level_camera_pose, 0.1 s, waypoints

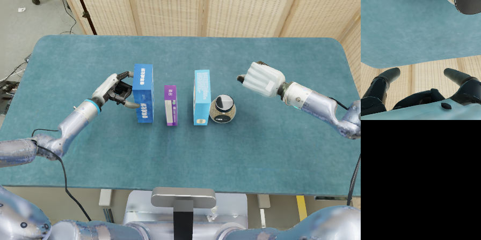R 241 656 482, 22 77 60, -94 0 35, 66, tips 3 90 122, -9 146 136, -17 81 89, -32 82 77, -48 76 69. L -150 682 456, 100 8 1, -1 1 100, 94, tips 15 73 134, 26 157 140, 39 79 103, 47 79 80, 66 76 77. Camera 849, -1 89 46, 100 1 0
R560664371522577560406500535066t500500500i500500500m500500500r500500500l500500500 L462670364600508501499501600094t500500500i500500500m500500500r500500500l500500500

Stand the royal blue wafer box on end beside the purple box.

R560664370522577560406500535074t500501499i500498500 L466672365600502499501500600049t500499500
